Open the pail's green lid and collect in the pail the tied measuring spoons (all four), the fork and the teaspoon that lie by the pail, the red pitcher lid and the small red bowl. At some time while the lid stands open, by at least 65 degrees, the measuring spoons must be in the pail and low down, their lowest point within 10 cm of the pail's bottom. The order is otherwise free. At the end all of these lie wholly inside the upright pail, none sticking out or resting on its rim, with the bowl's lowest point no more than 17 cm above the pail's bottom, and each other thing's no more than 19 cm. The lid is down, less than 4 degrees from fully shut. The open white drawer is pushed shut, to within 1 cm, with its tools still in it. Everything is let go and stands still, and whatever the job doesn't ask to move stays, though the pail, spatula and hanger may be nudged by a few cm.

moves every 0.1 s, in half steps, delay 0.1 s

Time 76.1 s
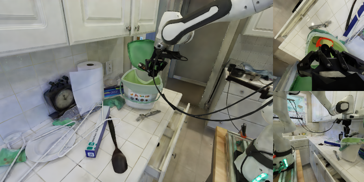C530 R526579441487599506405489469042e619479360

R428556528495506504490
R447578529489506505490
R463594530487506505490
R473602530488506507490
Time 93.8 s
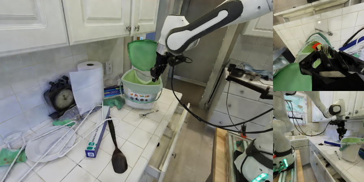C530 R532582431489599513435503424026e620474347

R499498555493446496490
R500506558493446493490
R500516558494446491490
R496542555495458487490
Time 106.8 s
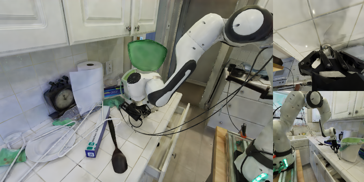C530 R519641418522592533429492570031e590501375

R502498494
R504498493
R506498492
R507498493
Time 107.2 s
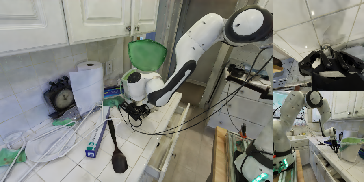C530 R518641418521592532430491571031e590501374

R506498494
R507498497
R504498501
hold
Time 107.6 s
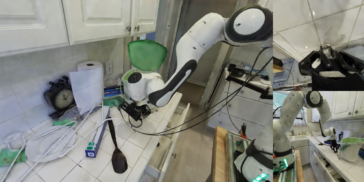C530 R519641417521592532430492571031e590500374

R501480503
R501464503
R507436497
R516416491
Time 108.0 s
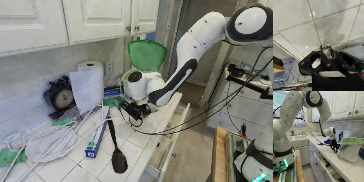C530 R519638417521593531430492571031e592498372

R530400477
R546392468
R550404469
R550418473
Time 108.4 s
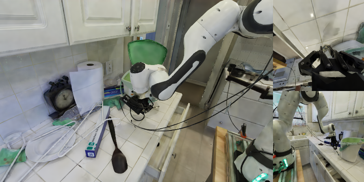C530 R521625414519593531430491571031e597491367

R540446484
R529470493
R520486499
R513494502
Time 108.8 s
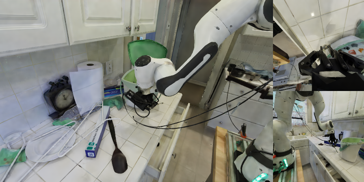C530 R525619411519593532430490571031e602485362

R508496503
R505494503
R502494504
R499494504
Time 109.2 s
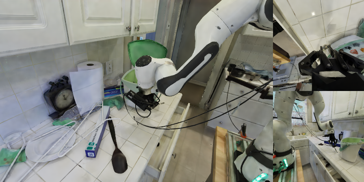C530 R526619411521593532430492571031e602485362

R497496505
R495496504
R496498502
R496500502
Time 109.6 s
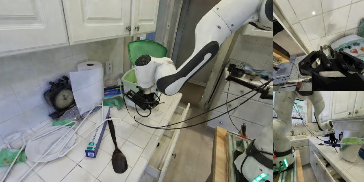C530 R526618411521592532430492571031e602485362

hold
hold
hold
R498504499
R498504499
R498504499
R498504499
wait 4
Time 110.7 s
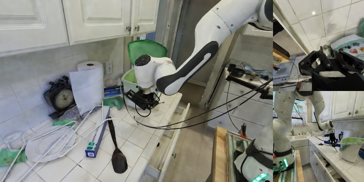C530 R526618412521592532430492571031e603485362

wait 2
R506474494494500501490
R515448488488500499490
R526402486481496499490
R536364490481492499490
R539338507484484502490
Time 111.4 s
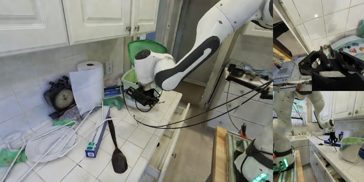C530 R526610409521595522429499571031e606482358

R539330521491476503490
R532346531495466504490
R526364532496460502490
R516408526497454501490
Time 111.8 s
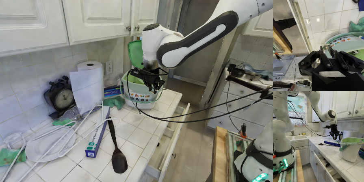C530 R528586413515597520419501559031e615476348

R505444521499450502490
R499476516500448500490
R492492516500448500490
R487498515501446503490
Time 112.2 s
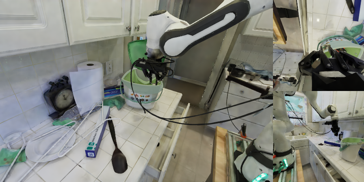C530 R527579415511597522406503535031e618474343

R486500517502446504490
R486502517502446504490
R488502518502446504490
R486500517502446504490
